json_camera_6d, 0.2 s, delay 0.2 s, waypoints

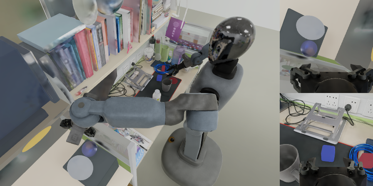R 254 -183 1549, -74 36 57, 13 -76 64, 72. L -290 180 771, -40 40 82, -89 -38 -25, 103. Camera 1158, 0 -65 -76
{"right": {"position": [0.254, -0.183, 1.549], "rotation": [-0.662, -0.545, -0.514, 0.126, -0.757, 0.641], "gripper": 0.072}, "left": {"position": [-0.290, 0.180, 0.771], "rotation": [-0.216, 0.831, -0.512, -0.889, -0.384, -0.248], "gripper": 0.103}}

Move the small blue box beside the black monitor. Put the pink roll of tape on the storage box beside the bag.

{"right": {"position": [0.254, -0.183, 1.549], "rotation": [-0.659, -0.550, -0.513, 0.129, -0.754, 0.644], "gripper": 0.072}, "left": {"position": [-0.250, 0.116, 0.772], "rotation": [-0.151, 0.854, -0.498, -0.862, -0.360, -0.356], "gripper": 0.103}}
